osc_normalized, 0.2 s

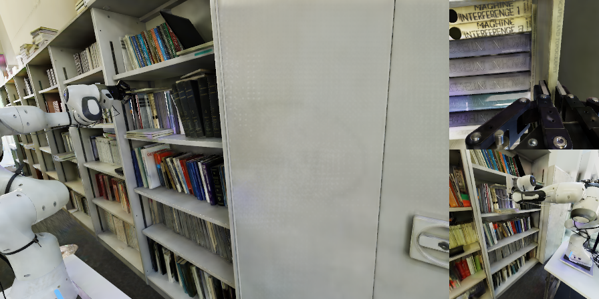R 640 329 703, 100 -3 1, -1 2 100, 12. Camera -116 -828 621, 78 58 -22, 58 -81 -9

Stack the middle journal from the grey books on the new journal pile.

[-0.161, -0.027, 0.002, 0.000, 0.000, 0.000, 1.00]
